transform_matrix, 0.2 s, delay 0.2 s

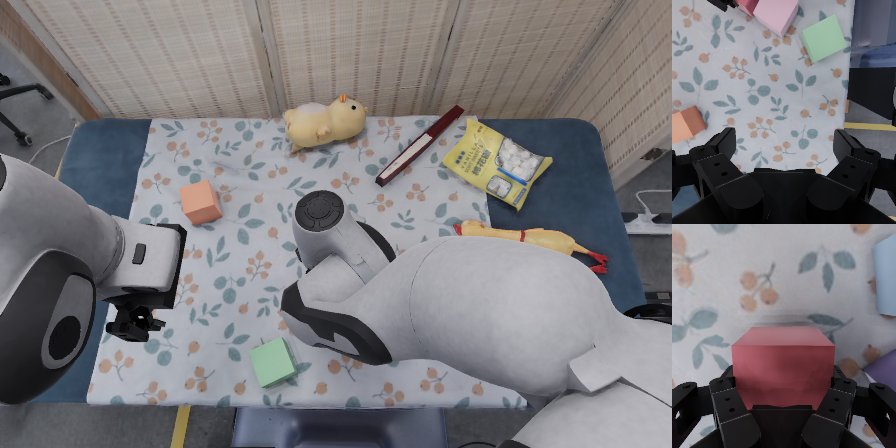R 437 14 58, 0 -1 -100, -55 -84 1, 65. L 340 242 318, 4 -1 -100, -100 3 -4, 85. Camera 201 -17 873, 40 2 -91, 1 -100 -2
right matrix: 0.835 -0.550 0.000 0.437 -0.550 -0.835 -0.007 0.014 0.004 0.007 -1.000 0.058; gripper: 0.065
left matrix: -0.028 -0.999 0.039 0.340 -1.000 0.027 -0.011 0.242 0.010 -0.039 -0.999 0.318; gripper: 0.085

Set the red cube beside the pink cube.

right matrix: 0.834 -0.551 -0.002 0.434 -0.551 -0.834 -0.007 0.017 0.003 0.007 -1.000 0.049; gripper: 0.024
